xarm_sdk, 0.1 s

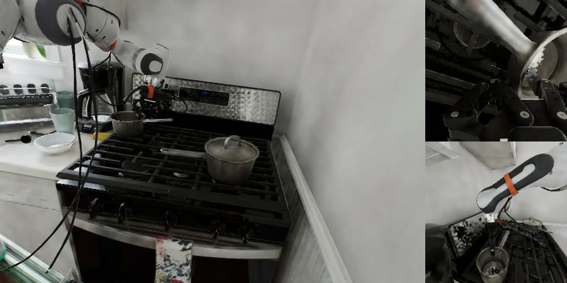R 697 80 93, -17 19 -97, -68 68 25, 42. Camera -107 -603 480, 85 34 -41, 41 -91 10
arm.set_servo_cartesian([696.8, 79.8, 93.2, 165.2, 0.8, -135.3])
arm.set_gripper_position(404)

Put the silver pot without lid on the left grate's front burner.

arm.set_servo_cartesian([698.7, 79.6, 92.2, 165.3, 0.8, -135.2])
arm.set_gripper_position(17)
